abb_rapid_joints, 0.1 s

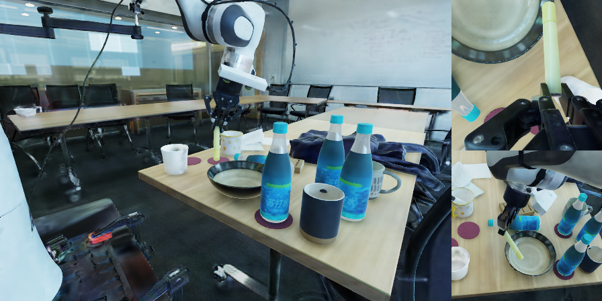R joints -1 18 18 -114 9 120 -55, 517 196 175, -24 17 -96, -87 41 29, 18. Camera 91 -380 325, 60 74 -30, 78 -62 0
MoveAbsJ [-1.0,18.3,17.8,-114.3,9.1,120.3,-54.7], vmax, fine, tool0;
g_MoveTo 17.9;

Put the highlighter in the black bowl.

MoveAbsJ [0.7,25.6,15.6,-107.5,-0.1,116.5,-56.4], vmax, fine, tool0;
g_MoveTo 0.2;
